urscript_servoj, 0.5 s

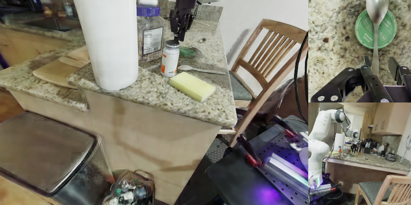R joints 17 16 -1 -106 1 123 -4, 605 168 51, 2 0 -100, -31 95 -1, 35. Camera 100 571 238, 64 -38 -66, -47 -88 6
servoj([0.2915, 0.2766, -0.0216, -1.8547, 0.0143, 2.1481, -0.0714])
rq_move(154)

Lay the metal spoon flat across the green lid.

servoj([0.2595, 0.1534, -0.0259, -1.8218, 0.0136, 1.9723, -0.1117])
